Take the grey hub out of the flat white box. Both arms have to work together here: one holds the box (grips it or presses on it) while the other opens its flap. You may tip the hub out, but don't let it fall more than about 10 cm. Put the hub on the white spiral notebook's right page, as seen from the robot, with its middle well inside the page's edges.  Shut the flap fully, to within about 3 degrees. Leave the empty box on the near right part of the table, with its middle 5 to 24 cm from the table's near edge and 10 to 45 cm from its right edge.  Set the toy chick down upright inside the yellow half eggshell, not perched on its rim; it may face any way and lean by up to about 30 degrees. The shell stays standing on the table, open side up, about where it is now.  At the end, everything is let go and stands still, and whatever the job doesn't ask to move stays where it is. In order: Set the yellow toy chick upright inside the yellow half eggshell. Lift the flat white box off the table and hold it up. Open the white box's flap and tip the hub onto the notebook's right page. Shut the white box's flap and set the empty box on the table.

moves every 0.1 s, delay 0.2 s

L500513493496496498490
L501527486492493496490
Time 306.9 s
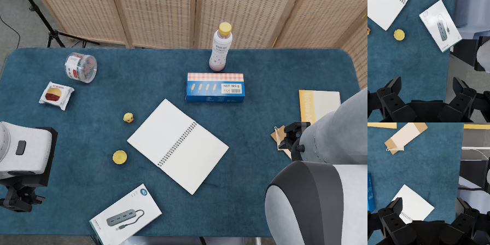C568 R550629275499600503499503400085e550547154 L424634271499600496501496400085e424546156

L501549474486487492478
L501567466481483490484
L501578461478480488470
L501582460477478488479
L502583462477477488471
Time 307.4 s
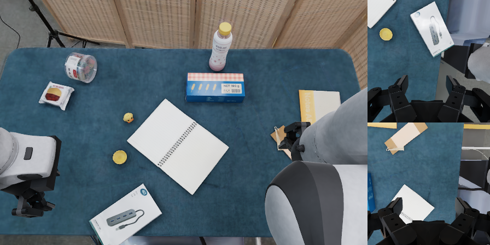C568 R550629275499600503499503400085e550547154 L425648262508598481513480403055e423544163

L502583463477477488480
L502583464477477488471
L501583464476477489480
L500574469479481490478
L498565474482484491487
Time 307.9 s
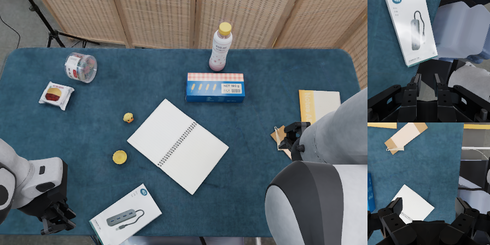C568 R550629275499600503499503400085e550547154 L426676247531586460533451419014e421540186

L497545484488490494494
L496527495493495497500
L496513503497498498500
L498505506
L499503505
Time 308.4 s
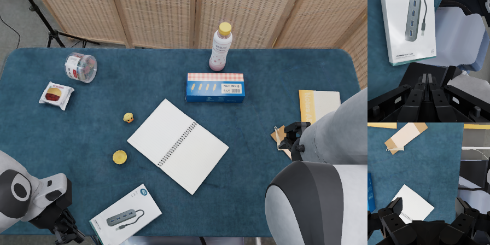C568 R550629275499600503499503400085e550547154 L426692239542576451539436434002e419541210

L500502503
L500503501
L499503500
L499502499
hold
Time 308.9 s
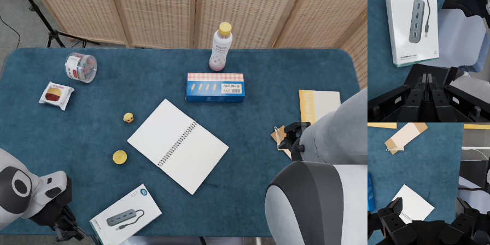C568 R550629275499600503499503400085e550547154 L426692241544576452538436433002e419542212

hold
hold
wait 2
L500511501
L499522501
L498532501
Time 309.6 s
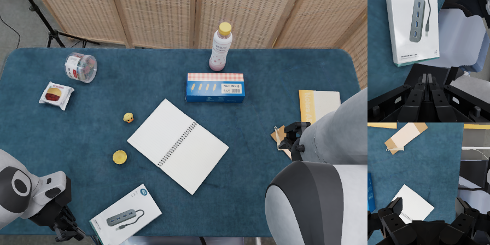C568 R550629275499600503499503400085e550547154 L425693241544576452538436434002e418543215

L498538501
L499530500
L500520501
L501511502
L502505503
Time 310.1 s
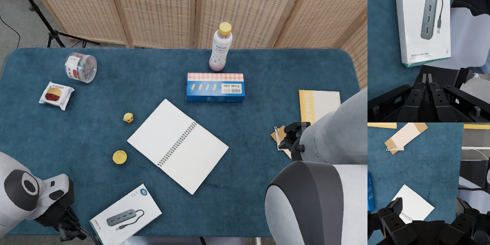C568 R550629275499600503499503400085e550547154 L424702240545576452539435434002e418546224

L505502512
L508501521
L509501528501506501499
L509501531500510501499
L510501531498515501499
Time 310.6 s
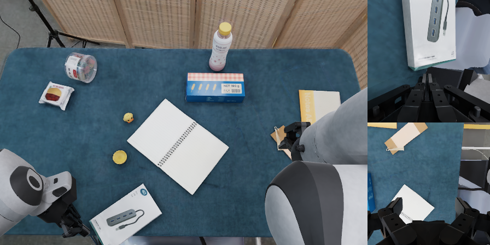C568 R550629275499600503499503400085e550547154 L425703245544577453538437432002e419548228

L510501530497518501499
L511501529496520502499
L511501529496520502499
L512501528496520503499
L513501527497520503499
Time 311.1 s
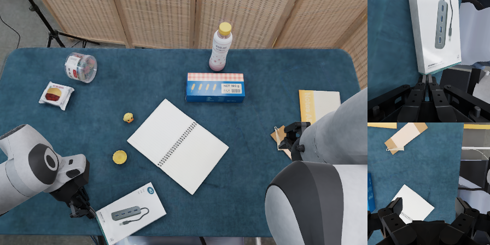C568 R550629275499600503499503400085e550547154 L429703257534577446522438425002e422551233

L514501527497520503499
L515500526497520503499
L516500526497520503499
L516499525497520503499
L505488520497516503499
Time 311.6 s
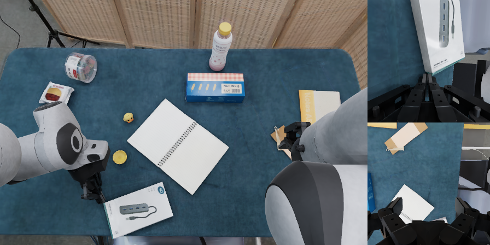C568 R550629275499600503499503400085e550547154 L435704267520577440503438421002e426555239

L493477514497512503499
L490464518499498506514
L493453525501486509500
R490509498497500500493 L499459534503472515507
R480518496494499501493 L505469541505462518500
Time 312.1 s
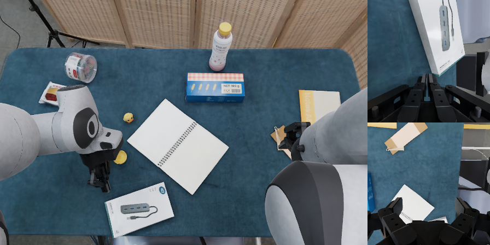C568 R550629275499600503499503400085e550547155 L436699276512577438499437422013e429556241

R462534493490499501484 L510480544505455519504
R448547491486499502489 L512489545505453519507
R440556489483499502480 L512495547506452520511
R437560490482499502488 L513496547506452521505
R437561491482499502478 L514496548506452521512
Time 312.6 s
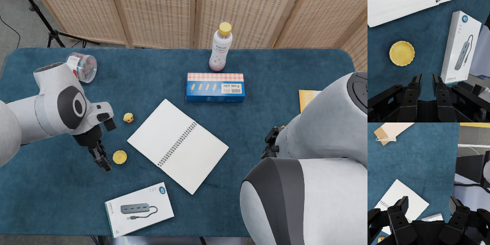C568 R539639272498600492502492400065e550544162 L439692294525585454551448431019e428554238

R438560493482499502487 L515496549506451521508
R437559495482499502477 L515496549507451520513
R437557497482500502486 L514496549507451520506
R435557497482500502477 L514497550507451520512
R435558497482500502485 L514498550507451519507
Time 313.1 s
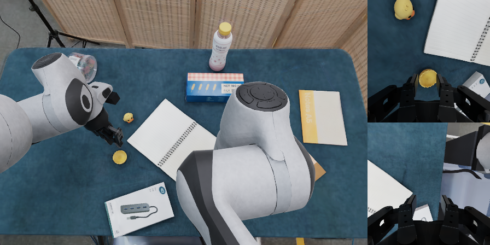C568 R517660267496595470506471405034e547540186 L444692312523595478592472473038e432554238

R435558497482499502476 L513500551506452519511
R435559497482499502484 L511501550506453520506
R442552499484500502485 L508501545505459518507
R449546500486501501494 L507501540505465516500
R466531503490501501495 L503501528504477511500
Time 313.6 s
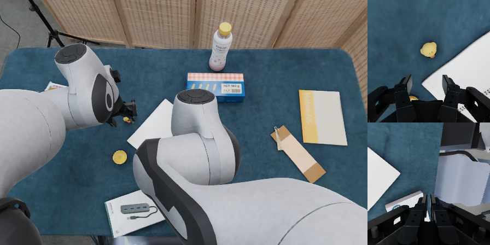C568 R495679263495587451510451413005e539543213 L449692330509599495595493530051e440557239

R479518504494502500500 L500500517503487507500
R488507504497502500500 L497499510502494505500
R493501502 L495498505501496504500
R495498500 L496496504501497503500
R496498499 L499496503501498503500
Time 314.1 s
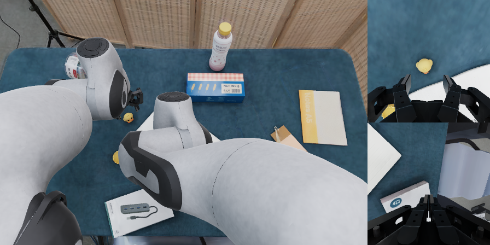C568 R488687264495583444511445417002e534549227 L450693336502600499588499547054e445560242

R496499498 L501496502
R497499497 L502498501
R498500497
hold
hold
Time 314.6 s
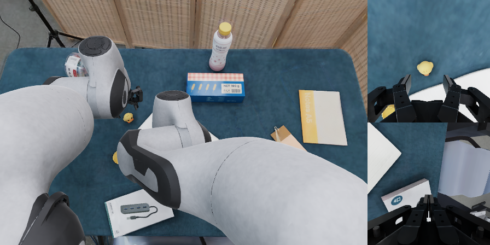C568 R486686264494582444509444417002e534549227 L451692337500600500588500548054e446560242

hold
hold
hold
hold
hold
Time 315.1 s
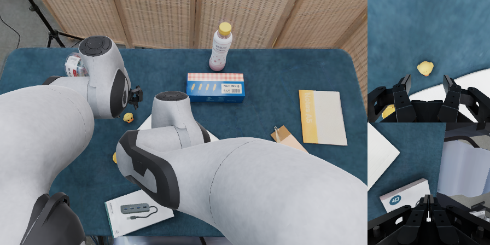C568 R486687264494582443509444418002e534549227 L450692337500600500587501549054e446560242

hold
L498503501500493500500
L495505503500486500500
L494516504500483500500
L494527506501483500500
L498532506501488499500
L500534506501493499500
L503524506500496499500
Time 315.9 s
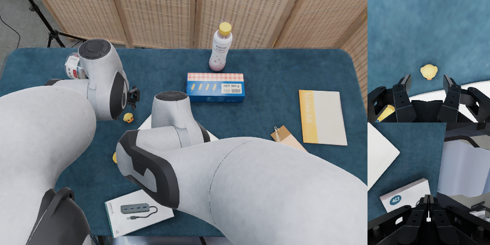C568 R486687264494582443509444418002e534549227 L447697336498600499579502562054e447562244

L505513506501498498500
L506504507501498497492
L506500507501498497492
L505499506501498497491
L505499504501498497500
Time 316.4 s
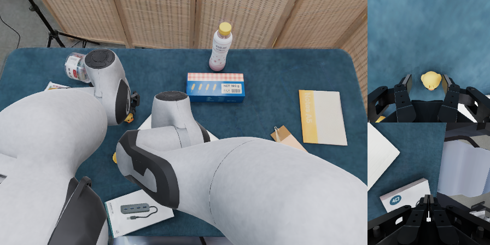C568 R486687264494582443509444418002e534549227 L447703337497600499578503563046e449566247

L504500503500499498493
L502501502
L501501501500500499460
L500501500500500499463
L500501499500500500466
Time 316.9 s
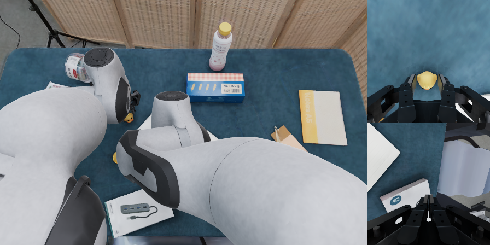C568 R486687264494582443509444418002e534549227 L448703338499600500576500565034e449566247

L500501500500501500475
L500501499500501500477
L500500499500501500477
L500486499500501500477
L500472499
L498464479
L496458457
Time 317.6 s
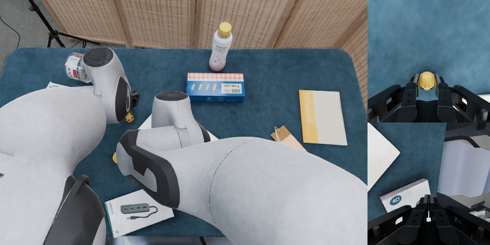C568 R486687264494582443509444418002e534549227 L448702339500600501576500565023e448565246

L494465428
L493473407
L494482398
L494487396
L496499418
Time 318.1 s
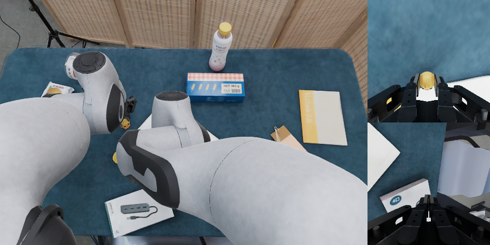C568 R486687264494582443509444418002e534549227 L447694323500600500577500563023e445556236

L498509441
L499508465
L500504481
L502499489
L503497493
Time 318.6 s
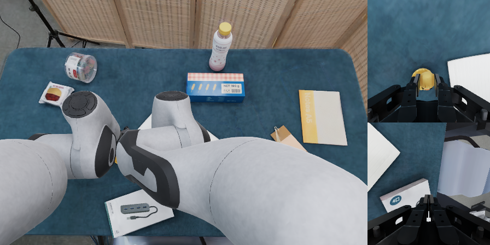C568 R486687264494582443509444418002e534549227 L444697303499600499577501564023e441549227

L504496493
L504497493
L503497493
L502497494
L501497496
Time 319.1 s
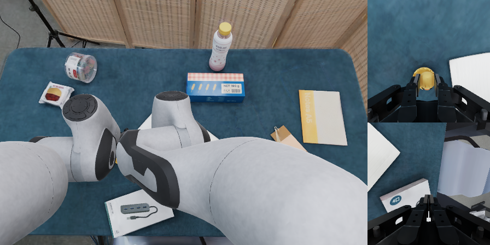C568 R486687264494582443509444418002e534549227 L445697302499600500577501564023e441549226

L500497498
L499498500
hold
hold
hold
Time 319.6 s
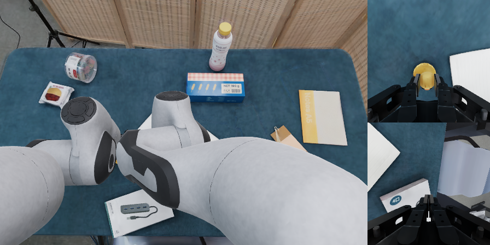C568 R486687264494582443509444418002e534549227 L445696301500600500577499564023e440548225

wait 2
L496500501
L492499502
L493499502
L495499502
L497499501
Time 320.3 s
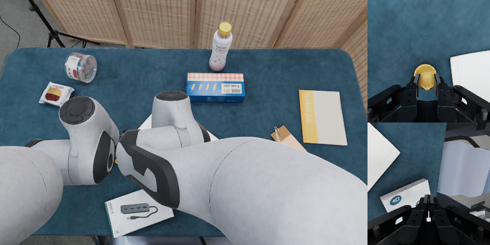C568 R486687264494582443509444418002e534549227 L444696301500600501576500565023e440548225

L498500501
L498500501
L498500501
L498505501
L498510501
L498515501
L498520501
L499519502
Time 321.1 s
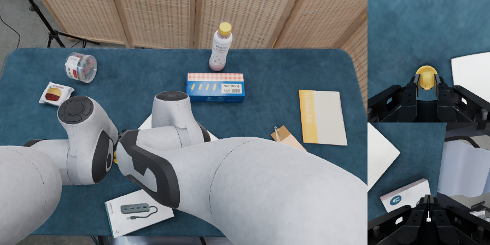C568 R486687264494582443509444418002e534549227 L444696301500600500576500565023e440548225

L499515503
L500511505
L500508506
L501506506
L500506506
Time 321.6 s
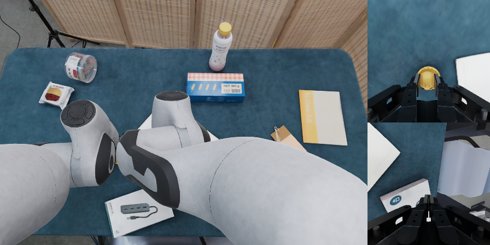C568 R486687264494582443509444418002e534549227 L443699300499600499577501564023e442549228

L500506505500500500524
L500505504500500500524
L500503503500500500523
L501501502500500500515
L500487500500500500507
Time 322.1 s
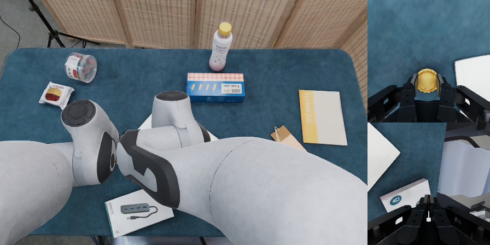C568 R486687264494582443509444418002e534549227 L443701302500600500577500564039e442550229

L500473499
L498455495502501496500
L498439489504502491500
L494444477510505479506
L490455464515509469506
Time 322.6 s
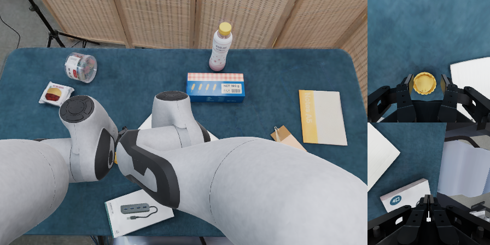C568 R486687264494582443509444418002e534549227 L443695305501600503577497563046e439548226

L485470453519511461507e451479443
L481479449523513457500e452484452
L480482448527515453507e453489460
L483481448531517448500e455493471
R499502503500493500499 L488478445535517443507e459497486
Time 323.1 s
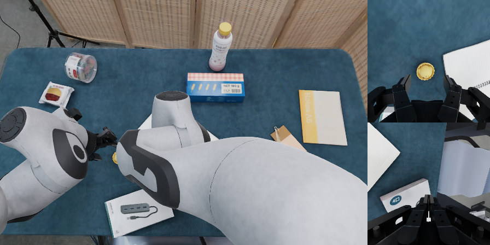C568 R486687264494582443509444418002e534549227 L437686298530595513577468556057e428543215

R497505506500486500499 L491475443539516440500e466504509
R494509509500479500499 L497476436539513444508e471508521
R490513512500475500499 L500480430537509451500e478514536
R489521510500480499499 L504489426530505462506e483516540
R490527508499486499499 L509499424522503474500e488518542
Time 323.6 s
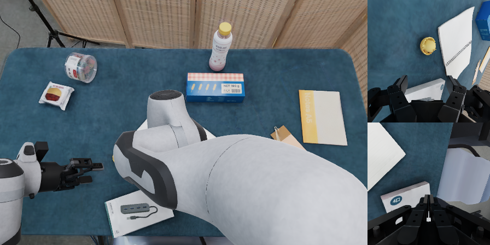C568 R487688265503583444523445420002e533551229 L433684279576561523554422530068e419543216

R493530505499492499499 L514504435513502483500
R495531505499496500499 L518503446507503488500
R495524506 L516498466504503491500
R495516508 L512494481502503493500
R496510508 L509491490502502494500
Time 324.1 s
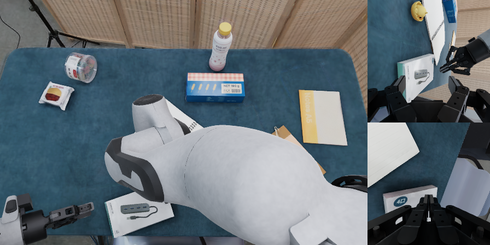C568 R486696265509581442532443424002e529555235 L433687256586539532537408513071e415548228

R496506509503499500499 L508489494501502495500
R496505509503499500499 L507488495501502495500
R497505508503499500499 L507488496501501495500
R497505506 L505490496501501496500
R498504503 L504493497
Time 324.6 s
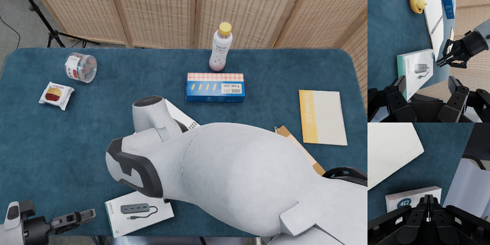C568 R485697266510582443532444424002e529557237 L435687254588537531535407512071e415549230

R498503501 L503496498
L503498499
L502499499
L502499500
hold
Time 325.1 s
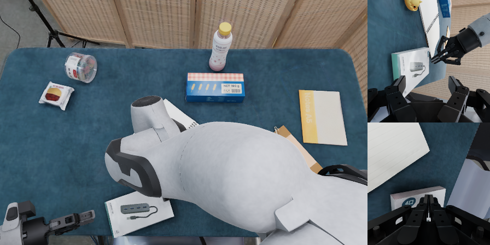C568 R484698267510582444533444424002e528558238 L435685254589534531532406511071e415549230

hold
hold
hold
hold
hold
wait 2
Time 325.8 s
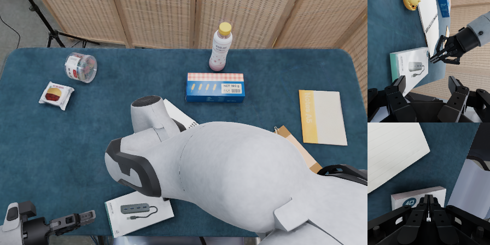C568 R485698267510582444533444424002e528558238 L436685254589534531532406511071e415549230

hold
R500502500
R500504501
R499511500
R497518499
R498523499
R500525499
R506524500
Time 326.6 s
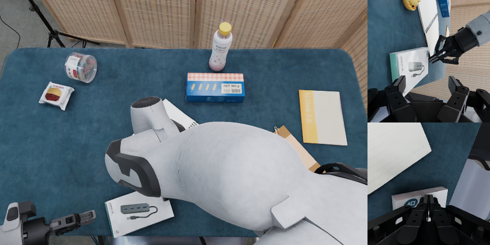C568 R484700267510583445533445423002e528558239 L436685254589534531532406511071e415549229

R510528500
R515527499
R518527498
R519527498
R521527498499500502499
R523528498499500503499
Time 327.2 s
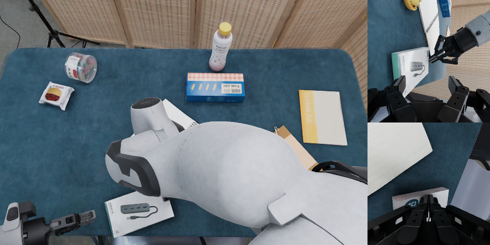C568 R484700267510583445532445423002e528559239 L436685254589534531533406511071e415549229

R521528499498500507499
R520529499497500510499
R517528499495500514499
R515528500494499517499
R512529500494499519499
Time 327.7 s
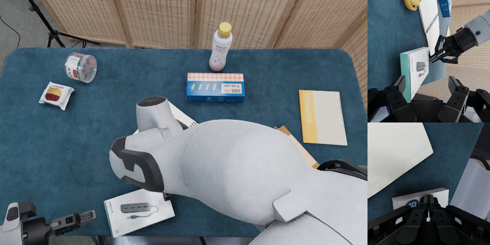C568 R485700268505581442535444425002e529559240 L436685254589534531533406511071e415549229

R509530501494499520499
R508530500496500515499
R506530500498500510499
R505530499499500506499
R504530499500499504499
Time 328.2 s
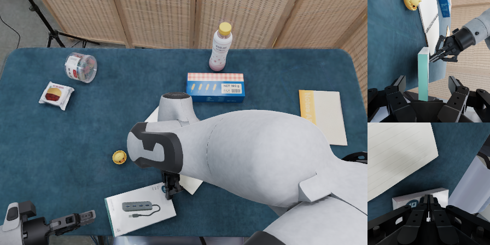C568 R487700268491577437545447428002e534560242 L436685254589534531533406511071e415549229

R504529499500499504499
R504529499500499504499
R504529499500500504499
R504529499500500504499
R504529499500500504499 L510505504
R504529499500500503499 L520509508
R504529498500500503499 L529514510500501500495
R504529499500500503499 L534518510500503500495
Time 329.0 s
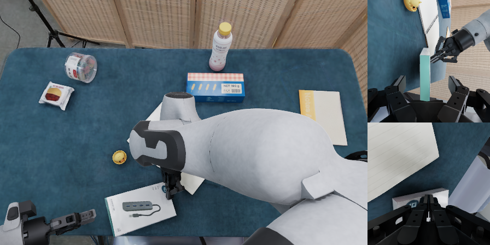C568 R487700268491577437545447428002e534560243 L437685255588534532532406511071e416549230

R504529498500500503499 L534521509500503500493
R504529499500500503499 L532523508500503500500
R504529498500500503499 L521520503500503501460
R504529498500500503499 L510515501500503501460
R504529498500500503499 L501511500501502501460
